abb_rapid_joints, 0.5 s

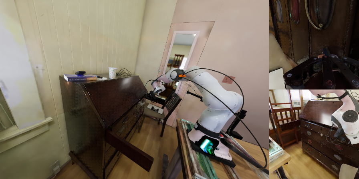R joints -48 60 -2 -80 78 148 -21, 546 -570 -56, 66 -3 -75, 75 -5 66, 0. Camera 348 584 438, 32 -89 -32, -91 -39 16
MoveAbsJ [-48.3,59.6,-2.5,-80.2,78.5,148.3,-21.3], vmax, fine, tool0;
g_MoveTo 0.0;

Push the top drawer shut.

MoveAbsJ [-47.3,62.0,-2.6,-76.0,77.3,147.8,-19.3], vmax, fine, tool0;
g_MoveTo 0.3;
